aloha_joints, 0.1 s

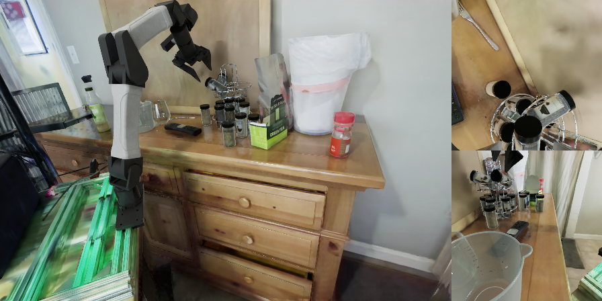R joints 43 111 132 -72 -10 -68, 346 311 237, 33 54 -78, 81 26 52, 66. Camera 138 -588 360, 25 85 -46, 94 -33 -9
[0.757, 1.942, 2.304, -1.265, -0.169, -1.186, 0.89]

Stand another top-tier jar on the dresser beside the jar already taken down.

[0.758, 1.936, 2.294, -1.271, -0.131, -1.194, 0.89]
